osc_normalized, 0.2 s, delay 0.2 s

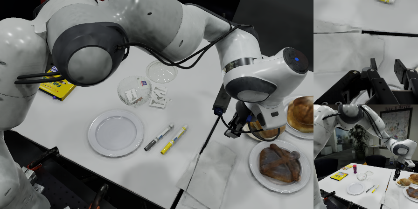R 533 -318 143, -5 27 -96, 98 20 1, 34. Camera -74 -500 1023, 49 37 -79, 60 -80 0

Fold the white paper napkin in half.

[0.013, -0.021, -0.037, -0.009, -0.002, -0.018, 0.21]
